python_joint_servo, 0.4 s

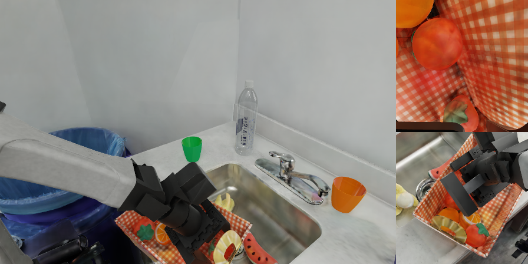R joints -10 92 51 -19 -6 -99, 374 -94 43, 51 1 -86, 86 1 51, 68. Camera 188 -333 515, 45 75 -49, 85 -53 -4
arm.servo_j([-0.180, 1.607, 0.897, -0.333, -0.103, -1.733])
arm.gripper.move(0.068)

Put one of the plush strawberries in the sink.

arm.servo_j([-0.167, 1.673, 0.899, -0.284, -0.087, -1.707])
